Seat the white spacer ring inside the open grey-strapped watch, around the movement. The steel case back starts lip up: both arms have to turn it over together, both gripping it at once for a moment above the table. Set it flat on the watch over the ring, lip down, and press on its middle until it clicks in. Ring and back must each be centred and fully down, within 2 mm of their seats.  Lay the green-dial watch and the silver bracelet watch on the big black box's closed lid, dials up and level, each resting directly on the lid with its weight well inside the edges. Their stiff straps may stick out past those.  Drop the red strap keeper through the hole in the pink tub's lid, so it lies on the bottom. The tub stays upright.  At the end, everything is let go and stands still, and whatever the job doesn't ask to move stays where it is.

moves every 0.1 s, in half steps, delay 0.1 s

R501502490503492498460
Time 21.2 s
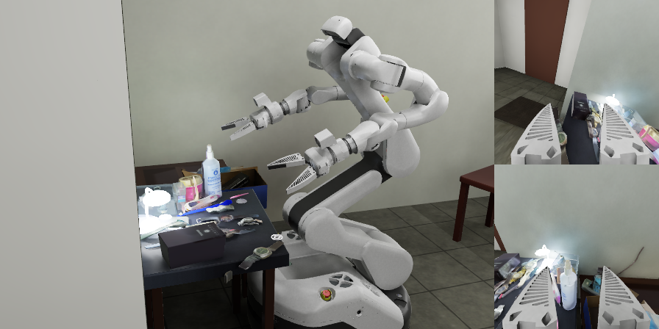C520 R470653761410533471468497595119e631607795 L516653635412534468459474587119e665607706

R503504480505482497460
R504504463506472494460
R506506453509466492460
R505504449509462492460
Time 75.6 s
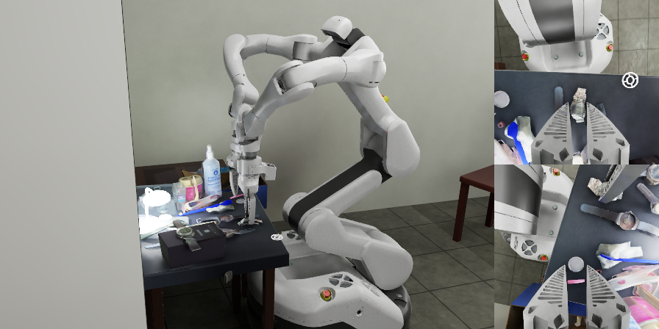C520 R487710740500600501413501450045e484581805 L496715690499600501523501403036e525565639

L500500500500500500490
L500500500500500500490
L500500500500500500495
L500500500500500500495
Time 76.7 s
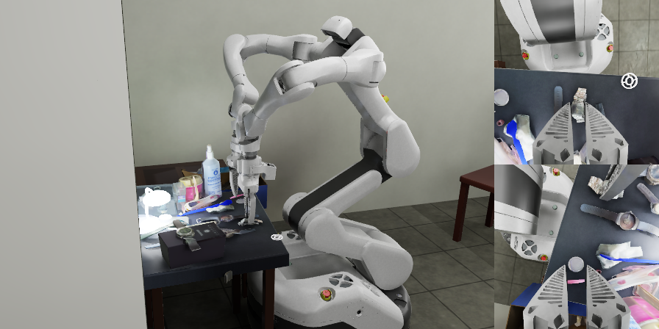C520 R487710740500600501413501450045e484581805 L496714689499600501526501404032e525564638

L494442481500464500500
L491442475500462500500
L487446473501462502500
L486454467501462502500
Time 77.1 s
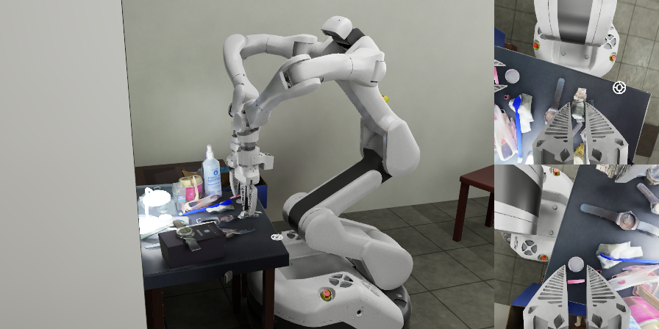C520 R487710740500600501413501450045e484581805 L494703685499600501549501413032e530559632

L483458462498462501500
L480464456498462501500
L479470455500462500500e526494469
L477476451500462500500
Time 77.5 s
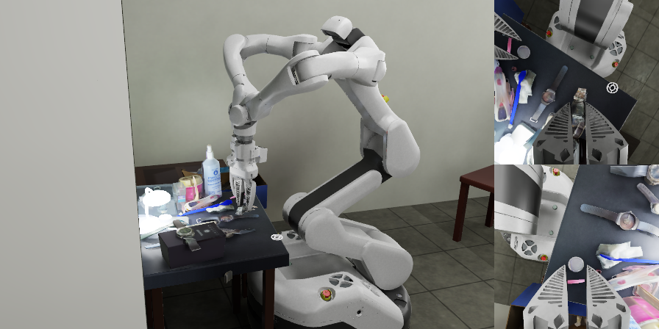C520 R487710740500600501413501450045e484581805 L490696677498600500571501430032e535555626

L477482447502460499500
L476482445502460499500
L475482443500460500500
L473484444500462500500
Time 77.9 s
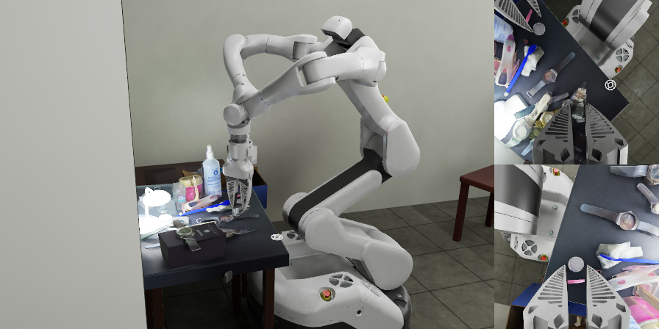C520 R487710740500600501413501450045e484581805 L485692666499600500588501452032e539555622

L469484446500462500500
L468486447500460500500
L469488449500460500500
L470490451500462500500
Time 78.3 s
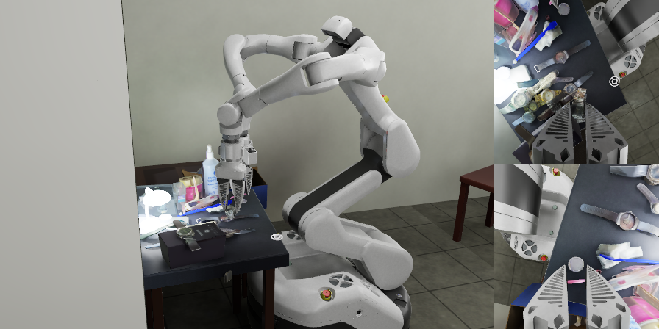C520 R487710740500600501413501450045e484581805 L478689655498600500597502478032e541555620

L466492453499462498500
L463494455499462498500e486504512
L460496458500462500500
L457496460500462500500
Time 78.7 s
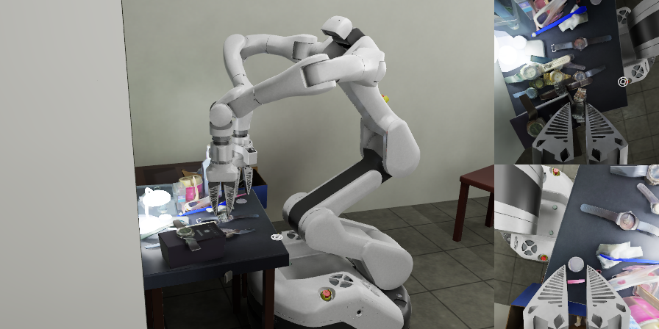C520 R487710740500600501413501450045e484581805 L470688645499600499600501505032e539556621

L457500460502462499500
L476502479502478499500
L481506483500482500500
L477506483502478499500
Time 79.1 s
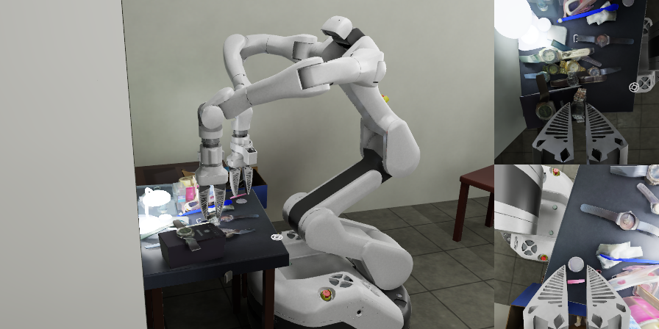C520 R487710740500600501413501450045e484581805 L463687637499600498596501526032e536559624

L475506480502476499500
L487506489502486499500
L496512498500494500500
L499516503e489502513
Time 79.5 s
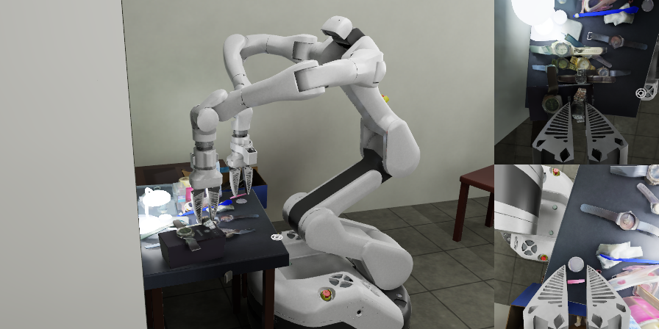C520 R487710740500600501413501450045e484581805 L459689633499600498592502538032e533561626

L498518504502498499500e489502513
L490508503
L496508505500498500500
L499510505
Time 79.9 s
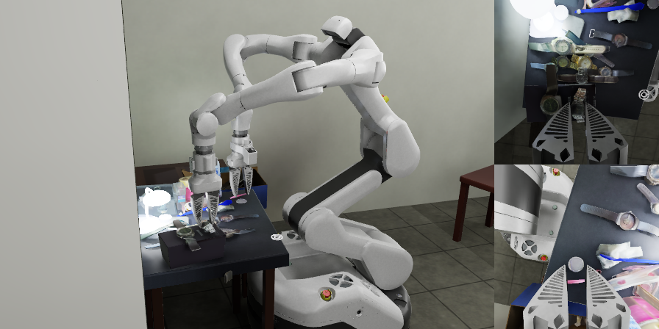C520 R487710740500600501413501450045e484581805 L458692632500600498592501539032e532562628

L498512504
L498512504
L499508505
L499502505
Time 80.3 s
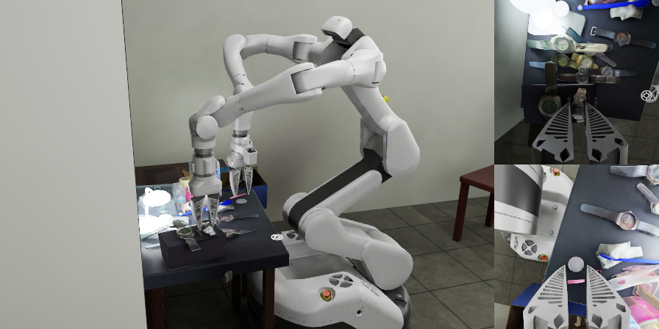C520 R487710740500600501413501450045e484581805 L458694632500600498591501540032e531563629

L499500505
L499500505
L499500505
L499500505
L500500504
hold
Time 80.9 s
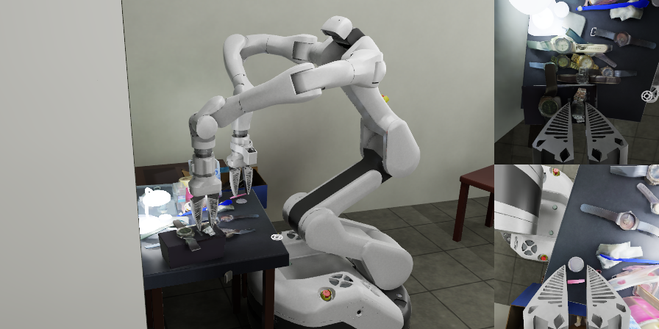C520 R487710740500600501413501450045e484581805 L458694633500600498592501540032e531564629

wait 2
L500500500502498499514
L500500500502498499514
L500500500500500500509
hold
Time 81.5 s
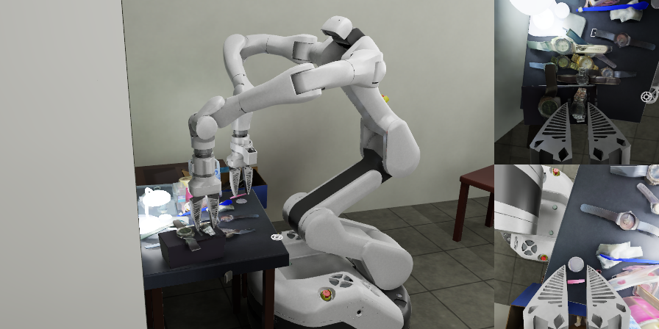C520 R487710740500600501413501450045e484581805 L458694633500600499591501541043e531564629

hold
hold
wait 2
L499474498
L501448497
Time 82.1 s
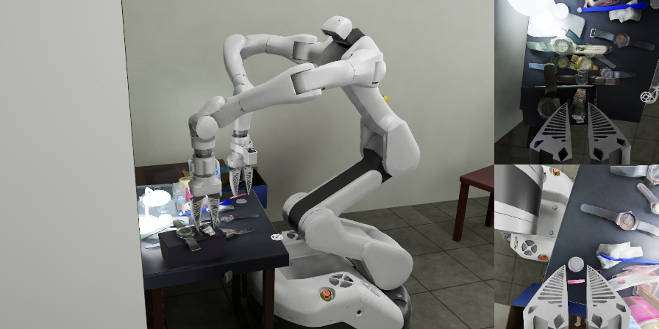C520 R487710740500600501413501450045e484581805 L458693633500600499592501540044e531563629

L528452509500494500500
L553468520500488500500
L560476521500486500500
L562486520500486500500
